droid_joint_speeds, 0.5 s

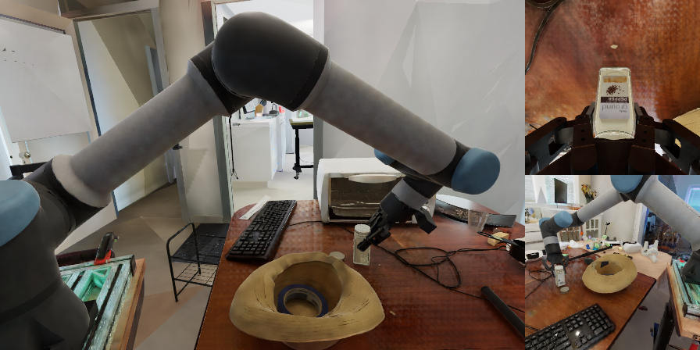R joints -183 -31 61 -89 -72 28, 680 180 69, -47 33 -82, -57 -82 0, 38. Camera 269 -379 455, 23 93 -28, 97 -25 -5

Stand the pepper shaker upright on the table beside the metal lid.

[0.00, 0.00, 0.00, 0.00, 0.00, 0.00, 0.99]
